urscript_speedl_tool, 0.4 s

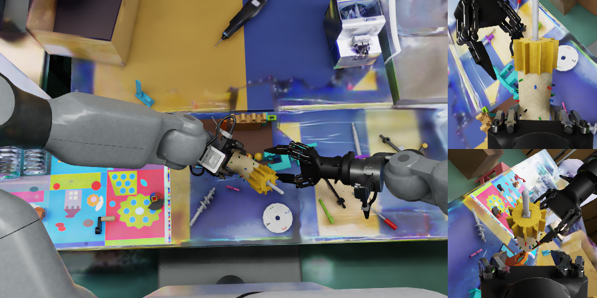R 113 910 213, -87 46 19, -26 -74 62, 77. L 39 937 219, 46 89 6, -49 31 -81, 50. Camera 1135, 0 96 26, 100 0 0

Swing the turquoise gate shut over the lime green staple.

speedl(in_tool([-0.007, 0.001, -0.019, 0.00, 0.00, 0.00]), a=5) # right
rq_move(33) # right
speedl(in_tool([0.000, 0.000, 0.000, 0.00, 0.00, 0.00]), a=5) # left
rq_move(233) # left
